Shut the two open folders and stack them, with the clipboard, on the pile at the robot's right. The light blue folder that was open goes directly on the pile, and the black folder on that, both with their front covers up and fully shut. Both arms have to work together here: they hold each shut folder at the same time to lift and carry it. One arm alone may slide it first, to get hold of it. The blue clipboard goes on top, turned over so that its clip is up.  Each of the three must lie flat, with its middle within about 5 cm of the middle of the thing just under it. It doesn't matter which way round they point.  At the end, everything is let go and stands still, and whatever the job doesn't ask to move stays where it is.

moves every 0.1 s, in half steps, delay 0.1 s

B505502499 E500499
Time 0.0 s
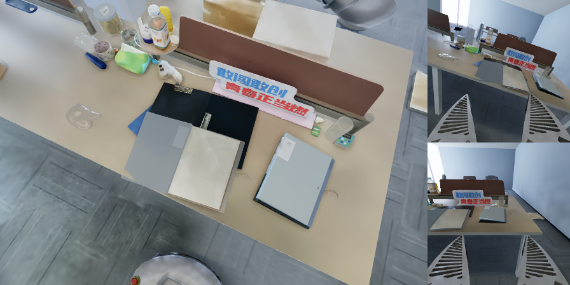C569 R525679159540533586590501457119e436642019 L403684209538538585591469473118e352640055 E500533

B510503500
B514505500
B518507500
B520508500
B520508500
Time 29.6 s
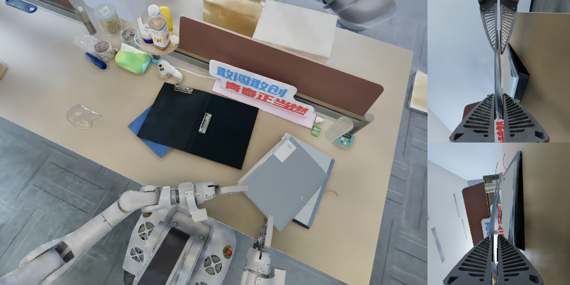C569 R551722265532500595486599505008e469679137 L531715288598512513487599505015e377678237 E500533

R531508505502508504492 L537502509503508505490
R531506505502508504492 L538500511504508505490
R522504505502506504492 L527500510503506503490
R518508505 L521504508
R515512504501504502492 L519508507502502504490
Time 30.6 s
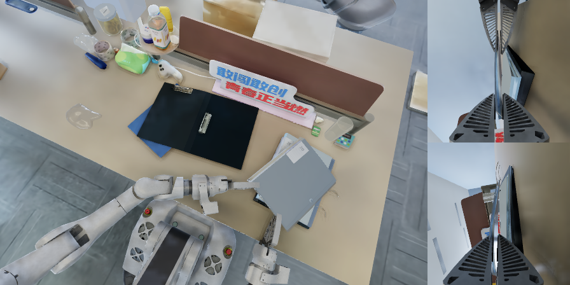C569 R559726266539500592482598508008e470680143 L541718290599516506484598508015e388673248 E500533

R505510502 L503508503
R503510503 L503510503
R502508504 L502508504
R502506504 L502506504
R501504502 L502504504
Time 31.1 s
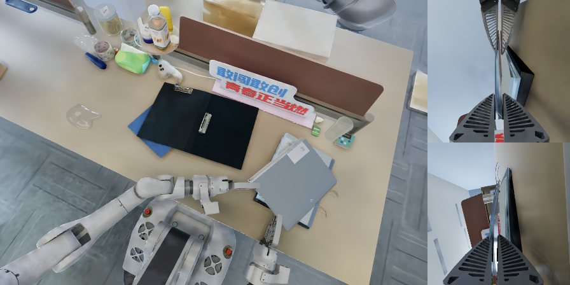C569 R560726266539499592482598509008e471681144 L542718290599515505484598508015e389672249 E500533

R499504503 L500504504
R499504503 L499504503
R499504503 L499504503
R499504503 L499504503
R499504503 L499504503
R499504503498500501515 L499504503501500502515
R499504503498500501515 L499502503501500502515
R501500502500500500513 L501502502501500502513
R501496502
hold
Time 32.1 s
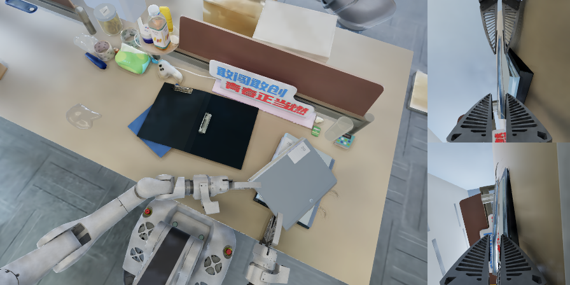C569 R560728266539500592482598508021e471681144 L542719291599516506484598508027e389672249 E500533

R501496502
hold
R498502501496500502500 L497504499
R498508501491500504500 L497508499
R492512484487502506500 L484510499
R488514470487502506500 L471510498
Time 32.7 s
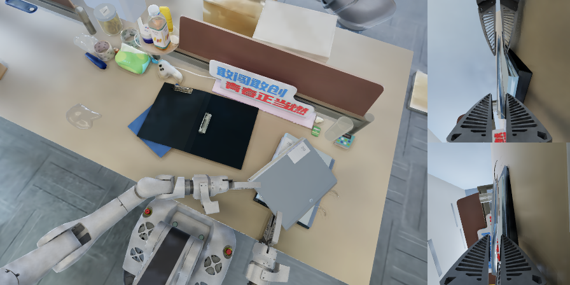C569 R560728266539504592481598504022e470680143 L541719291598516506483598509028e389672248 E500533

R481508454491502504500 L454504495497500497500
R478502442 L441498492494502496500
R479500441 L441496492484500494500
R481496449 L446496492474498492500
R483492459 L450500488466498489500
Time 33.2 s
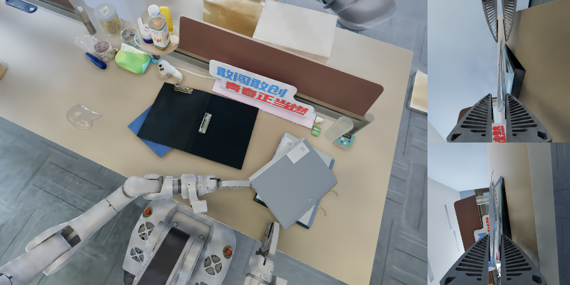C569 R556729257540510591479598499022e464677136 L531719292599514506486599504028e381674246 E500533

R485492463 L455500488464498488500
R486492465e495484465 L456502491464498488500
R485492463e495484465 L456502491463498486500
R486494465502498499500 L456502491461498487500
R488494464 L456498491461498487500
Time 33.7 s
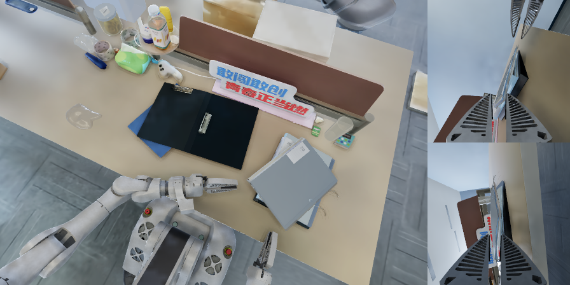C569 R553726248540509591479598499022e461673128 L519717291600503506499596471028e376675244 E500533

R488494464 L458500491463498486500
R486492465 L460500490463498486500
R486490465 L458498491461498487500
R486492465 L458496491460498485500
R473498471503496501500 L460498490462496484500
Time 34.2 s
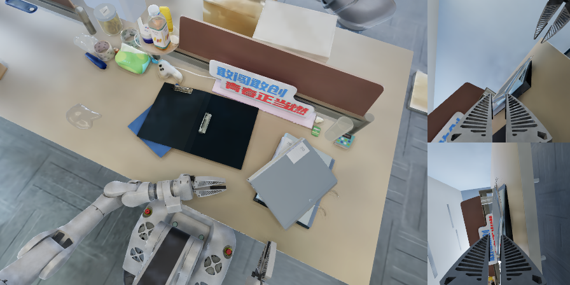C569 R550724240539508592480598500022e459670123 L509716292599494510511580441028e375676242 E500533

R462502476502492499500 L459496492463496486500
R444514484501486497500 L458496491463498486500e487502491
R428518491500480496500 L458498491463498486500e487502491
R422524494500478496500 L454508501464496488500
R423524496500478496500 L459506501463496486500
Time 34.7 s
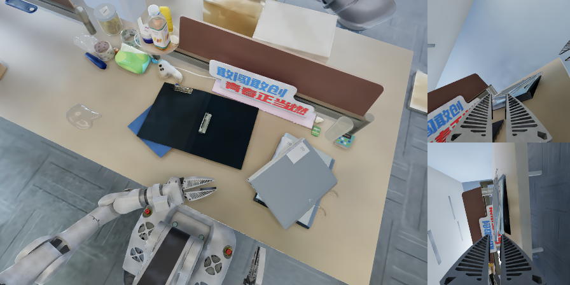C569 R539725237530505595483599500022e460668119 L499714292597485517523555419028e373677239 E500533

R421524497500478496500 L464506503463494486500
R423522496502478495500 L467508509463494486500
R422522494500478496500 L467512511464494488500
R423522496500478496500 L466512513464492488500
R424520498502478495500 L466512511464492488500
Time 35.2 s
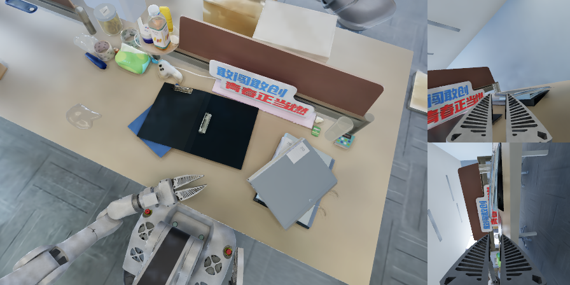C569 R520730236512503599489599498022e464667116 L490715296594480529533523408028e372679233 E500533

R426520497502478495500 L466514511461494487500
R431518499502478495500 L466514511461494487500
R431520499502478495500 L467512511464494488500
R431520499501480493500 L466512511464492488500
R431518499501480493500 L465512514463492486500
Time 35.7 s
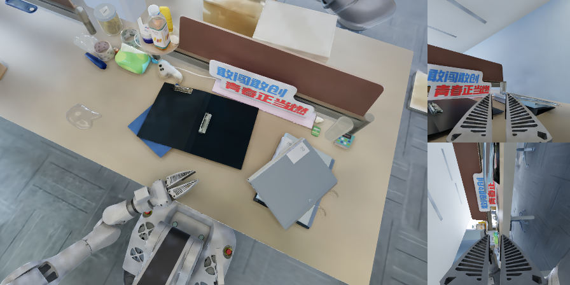C569 R501735236493501600494600498022e469668115 L482717300589480541540488409028e366680223 E500533

R433516498502480495500 L464512512461492487500
R437516498502480495500 L464510512463494486500
R455514499500486496500 L463512515463494486500
R471508500501492497500 L466512513464492488500
R485504500 L474514514462492489500
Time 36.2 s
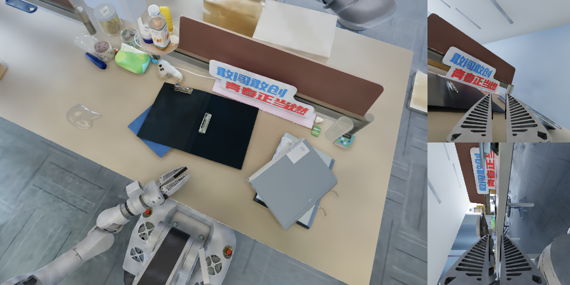C569 R487738235479501598499600499022e471669116 L473718305583484553542455421028e358680214 E500533

R494502501 L482516513460494490500
L492516517461494492500
L502516514462494493500
L507516515462492493500
L508516516462492493500
